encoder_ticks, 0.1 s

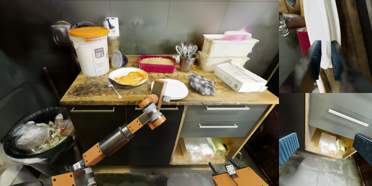R joints 68 -69 -83 -119 14 30 -9, 378 -397 -187, 92 0 -38, 12 -95 29, 88. L joints -125 -119 145 -81 23 73 55, 630 -125 36, 81 -36 -47, -41 24 -88, 13. Torso joints 33. Base. Camera 56 -1 456, 81 0 -58, 0 -100 0
2819,1265,1098,697,2202,2386,1945,88,626,696,3699,1128,2312,2880,2675,13,33,0,0,2048

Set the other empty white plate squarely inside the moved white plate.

2819,1265,1098,697,2202,2386,1945,88,558,675,3672,1160,2213,2969,2689,14,33,0,0,2048
